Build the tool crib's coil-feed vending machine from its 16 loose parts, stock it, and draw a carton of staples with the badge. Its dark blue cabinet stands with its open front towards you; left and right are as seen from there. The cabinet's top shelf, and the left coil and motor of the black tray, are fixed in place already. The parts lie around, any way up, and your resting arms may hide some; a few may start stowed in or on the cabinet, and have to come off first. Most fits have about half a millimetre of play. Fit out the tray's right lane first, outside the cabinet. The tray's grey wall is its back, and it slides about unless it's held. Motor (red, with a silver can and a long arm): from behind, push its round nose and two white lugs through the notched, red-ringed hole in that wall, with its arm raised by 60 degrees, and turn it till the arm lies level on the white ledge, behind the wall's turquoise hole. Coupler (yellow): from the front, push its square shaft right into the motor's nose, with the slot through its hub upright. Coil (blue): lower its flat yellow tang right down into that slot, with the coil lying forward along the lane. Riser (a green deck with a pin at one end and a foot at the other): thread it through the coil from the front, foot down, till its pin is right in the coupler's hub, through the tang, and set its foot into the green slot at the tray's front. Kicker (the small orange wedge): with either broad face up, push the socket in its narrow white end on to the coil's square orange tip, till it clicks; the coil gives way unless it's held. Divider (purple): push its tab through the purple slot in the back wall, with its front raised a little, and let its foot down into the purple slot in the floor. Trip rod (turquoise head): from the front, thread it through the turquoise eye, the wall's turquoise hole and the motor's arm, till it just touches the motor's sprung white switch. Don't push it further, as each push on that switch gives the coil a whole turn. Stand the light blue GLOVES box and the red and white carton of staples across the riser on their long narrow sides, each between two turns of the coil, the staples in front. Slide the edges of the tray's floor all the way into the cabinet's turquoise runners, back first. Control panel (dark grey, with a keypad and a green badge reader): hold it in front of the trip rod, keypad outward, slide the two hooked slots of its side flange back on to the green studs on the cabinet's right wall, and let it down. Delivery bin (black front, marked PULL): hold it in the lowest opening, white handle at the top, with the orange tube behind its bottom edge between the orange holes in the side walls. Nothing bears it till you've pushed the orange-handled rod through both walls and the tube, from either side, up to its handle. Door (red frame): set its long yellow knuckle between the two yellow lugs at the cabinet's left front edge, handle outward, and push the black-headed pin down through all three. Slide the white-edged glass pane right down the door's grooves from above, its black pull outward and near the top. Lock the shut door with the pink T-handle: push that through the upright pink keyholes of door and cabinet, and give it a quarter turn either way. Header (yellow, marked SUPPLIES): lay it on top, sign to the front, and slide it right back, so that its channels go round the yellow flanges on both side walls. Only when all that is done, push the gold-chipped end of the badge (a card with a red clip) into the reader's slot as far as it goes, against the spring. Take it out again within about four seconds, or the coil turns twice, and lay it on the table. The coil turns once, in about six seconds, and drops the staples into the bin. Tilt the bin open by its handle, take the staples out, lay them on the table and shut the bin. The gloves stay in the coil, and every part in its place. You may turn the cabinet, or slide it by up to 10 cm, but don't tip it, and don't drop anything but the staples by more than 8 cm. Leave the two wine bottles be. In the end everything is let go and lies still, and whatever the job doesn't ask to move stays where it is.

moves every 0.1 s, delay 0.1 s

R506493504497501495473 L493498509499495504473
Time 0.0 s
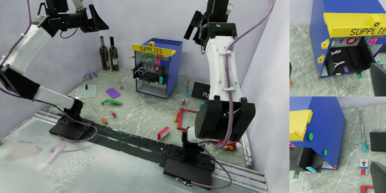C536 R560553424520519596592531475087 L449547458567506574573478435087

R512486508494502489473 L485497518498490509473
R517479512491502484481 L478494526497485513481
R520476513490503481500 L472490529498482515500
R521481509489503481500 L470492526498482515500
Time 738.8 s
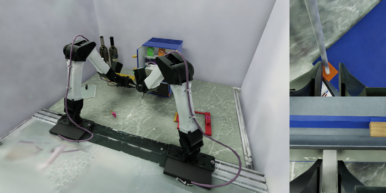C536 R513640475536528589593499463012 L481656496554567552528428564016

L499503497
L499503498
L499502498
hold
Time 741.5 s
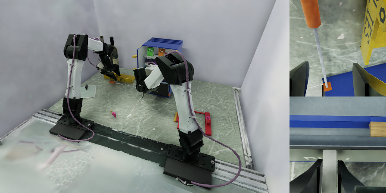C536 R513640475536528589593499463012 L448646512517597519539476589047

L476505494487501510500
L479504492487501509500
L480502497489501509500
L481503497490500508500
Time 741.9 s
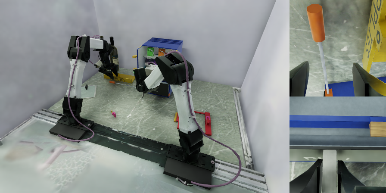C536 R513640475536528589593499463012 L443647514510599511540486591047

L481503494490500508500
L482503494491500507500
L483502496492501507500
L483502496492501506500
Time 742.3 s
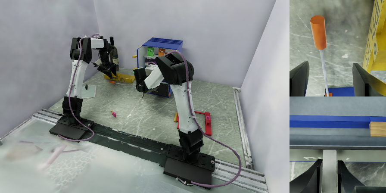C536 R513640475536528589593499463012 L439647516505600506539493592047

L486502495493501505500
L488503493493501504500
L491503491494501504500
L493502493495501503500
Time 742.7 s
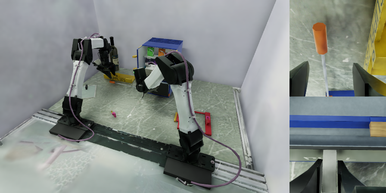C536 R513640475536528589593499463012 L437647517503600503539496592047

L493502494496501503500
L494502495497501503500
L494503496497501502500
L495502497
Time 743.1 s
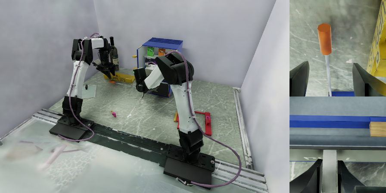C536 R513640475536528589593499463012 L437647516501600500540499592047

L497501498
hold
hold
hold
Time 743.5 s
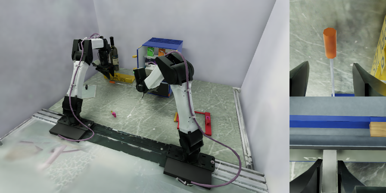C536 R513640475536528589593499463012 L435647515500600498540501591047

hold
L498507500505499498500
L495513500509499497500
L493515499511499496500
L496504510514499496500
L501495520515499496500
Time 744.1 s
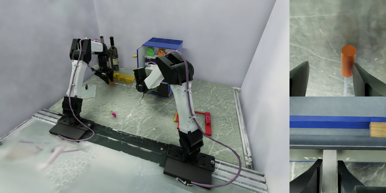C536 R513640475536528589593499463012 L433656510500600495540504592047

L504495520513500496500
L504496513509500497500
L503498508506500497500
L503498507505500498500
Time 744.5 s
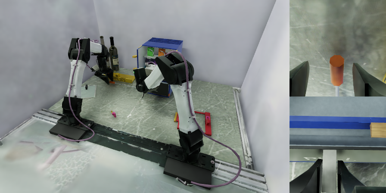C536 R513640475536528589593499463012 L433657513501600503539497592047

L503500507505500498500
L503502505504500498500
L503502504504500498500
L502500503503500498500
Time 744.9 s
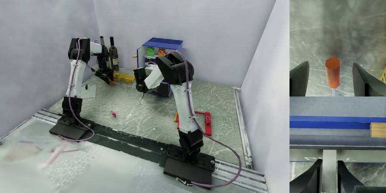C536 R513640475536528589593499463012 L433658514502600505539495592047

L502499503503500498500
L503498503503500498500
L503498503503500498500
L502498503503500498500
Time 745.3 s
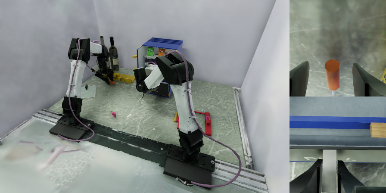C536 R513640475536528589593499463012 L433658514502600505539494592047

L502497502503500498500
L502495503502500498500
L502493503
L501492503
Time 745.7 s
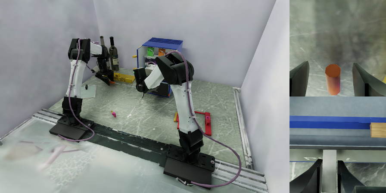C536 R513640475536528589593499463012 L433660514503600505539494592047

L501492503
L500493503
L500495502
L500499502
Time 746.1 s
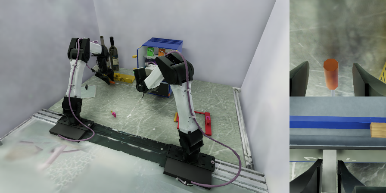C536 R513640475536528589593499463012 L433658514503600507539492592047

hold
hold
L500500501500500500460
L500501500500500500460
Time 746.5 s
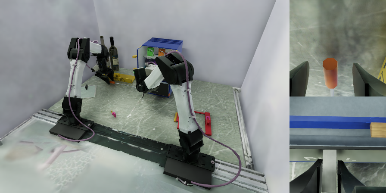C536 R513640475536528589593499463012 L433657515504600508539492592041

L500501499500500500466
L500502499500500500487
L500501499500500500487
L500501499500500500487
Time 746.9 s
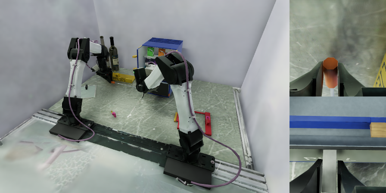C536 R513640475536528589593499463012 L433657515504600508539491592014

hold
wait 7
L505501497
L509501495
L514501493
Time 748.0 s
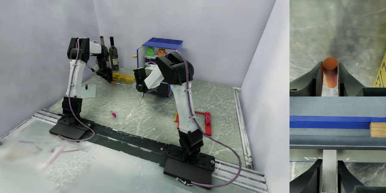C536 R513640475536528589593499463012 L433657515504600509539491592014

L516501492
L516501492
L519501492
L521502491
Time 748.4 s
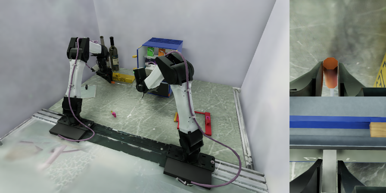C536 R513640475536528589593499463012 L434657514503600510539490592015

L521502491
L522501490497500498490
L524502490497500498490
L526502489497501497490
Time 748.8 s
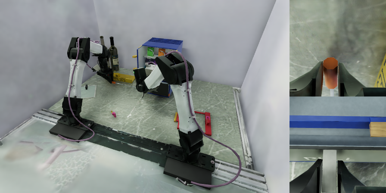C536 R513640475536528589593499463012 L435657514501599510539490592015

L525502488496501497490
L525502489496501496490
L524502489496501496490
L523502489496501496490
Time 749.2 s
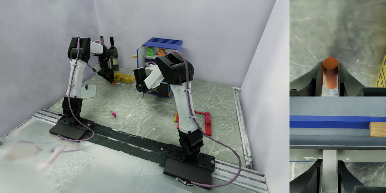C536 R513640475536528589593499463012 L436657514501599510539490592015

L523501489496501496490
L522501489496501496490
L521501490496501496490
L513502492497500497490
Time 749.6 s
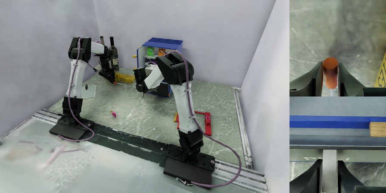C536 R513640475536528589593499463012 L439657513501600510540491591015

L507501495497500497490
L504502496498500497490
L503502497498501497490
L497502500
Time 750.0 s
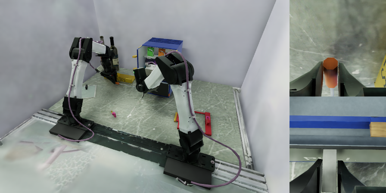C536 R513640475536528589593499463012 L443657511505600508539491591015

L493502502
L492502502
L493502503
L494502503
L494502502
L495502502
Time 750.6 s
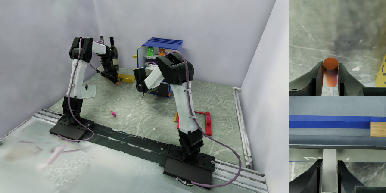C536 R513640475536528589593499463012 L444657511506600507539491591015

L495502502
L495503502
L495503502
L495502502
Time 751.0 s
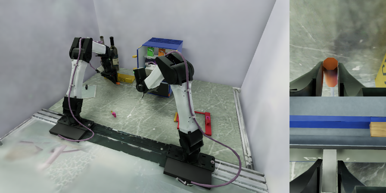C536 R513640475536528589593499463012 L444657511507600507539491591014

L495502502501500503490
L495501502501500503490
L496501501
L496501501
L504501498
L512501494
L520501491
L525501488
L532500485500500500490
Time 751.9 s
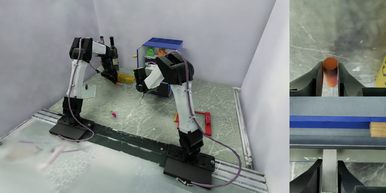C536 R513640475536528589593499463012 L444657511505600507539491592014

L539499481
L546496477498501494490
L552492471497503492490
L558487466496504489490
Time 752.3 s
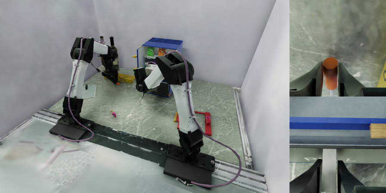C536 R513640475536528589593499463012 L444658511497600510539492592015

L563482461494505486490
L561479461494506484490
L556477462494505485490
L544473464495503488490
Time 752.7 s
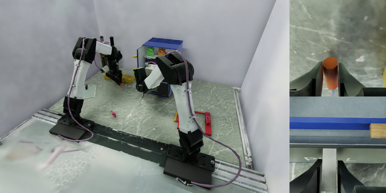C536 R513640475536528589593499463012 L453657507500600509542492590015

L538472467496500492490
L538471466497500493490
L540471465497501492490
L540471465496502490490
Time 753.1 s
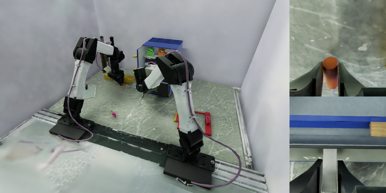C536 R513640474536528589593498463013 L456657505498599510540492591015

L542470464495504488490
L545470463495505487490
L547469461494506486490
L549468460494506486490
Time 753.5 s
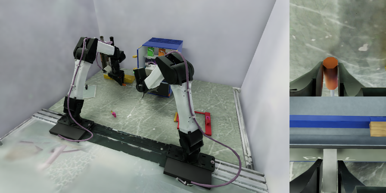C536 R513640474537528589593498462013 L456657505495599511539492592014

L551467458494507485490
L550467459494507484490
R498499501 L549468459493507483490
R498499501 L550467458493508483490
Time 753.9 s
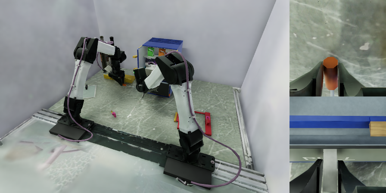C536 R514640474538528588592497462013 L456657504494599511538492592014

R498499501 L550467459493508483490
L550467459493508483490
R498499501 L550468459493508483490
L550467459493508483490
L550467459493508483490
L550467459493508483490
L550468459493508483490
R498499501 L550468459493508483490
R498499501 L550468459493508483490
L550467459493508483490
R499499501 L550468459493508482490
L550468459493508482490
L550467459493508482490
R498499501 L550468460493508483490
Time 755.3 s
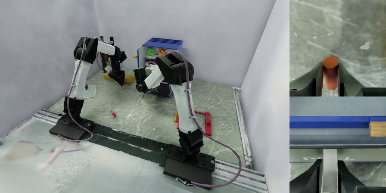C536 R514640474538528588592497461013 L457657504494599512538492592014

R498499501 L550468460493508484490
R498499501 L549468460494508484490
R498499501 L549467460494508484490
R498499501 L549467460493508483490
R498499501 L549468460493508483490
L549468460493508483490
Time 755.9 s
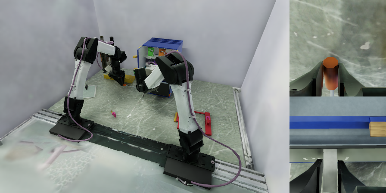C536 R514640474538528588592497461013 L457656504493599512538492592014

R498499501 L550468460493508483490
R498499501 L500500500500500500490
hold
L502499499
L505498497
L506498496
L506498496
L513498493
L519498490
L525498488
L532498485
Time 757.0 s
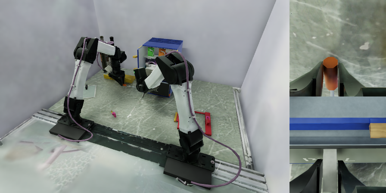C536 R514640475537528588592498461013 L457657504493599512538491592014

L538498483
L542497481498500496490
L546497479498501494490
L545497478497501493490
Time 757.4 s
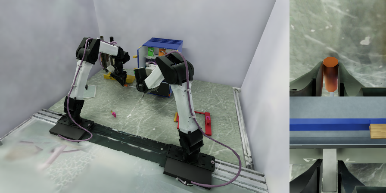C536 R514640475537528589592498461013 L460657503488598514538491592014

L540497479498501494490
L530497484498500496490
L526497485498500497490
L524497486498500497490
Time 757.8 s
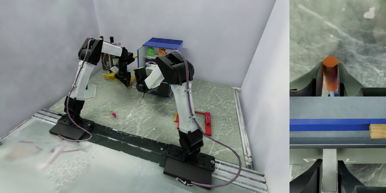C536 R514640475537528589592499461013 L468657500489598515539490592014

L522497486498500498490
L522497486498500497490
L521497486498500497490
L519497487498500497490
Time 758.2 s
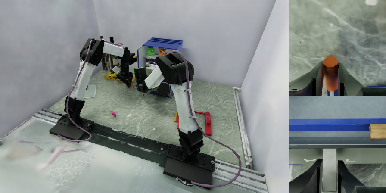C536 R514640475537528589592499461013 L471657499489598515539490592014

L516497489498500498490
L515497489497500498490
L514497489497500498490
L512497490498500497490
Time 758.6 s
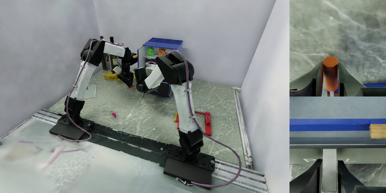C536 R514640475537528589592499461013 L472657498489598515539491592014

L512497490498500497490
L511497491498501497490
L510497492498501497490
L508497492498501498490
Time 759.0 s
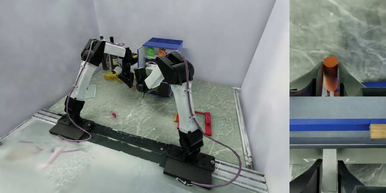C536 R514640475537528589592499461013 L473657498489598515538491592014

L507497493498501498490
L507497493498501498490
L507498493498501498490
L507497493498501498490
L509497492498501498490
L512498491498501498490
L515498490498501498490
L517497489498501497490
L517498489498501497490
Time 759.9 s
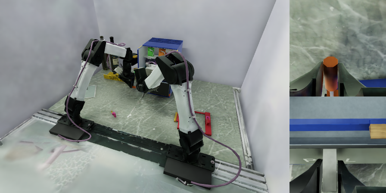C536 R514640475537528588592499461013 L475657497489598515538490592014

L515499489497500498490
L517499488
L519499487
L519500487498501499490
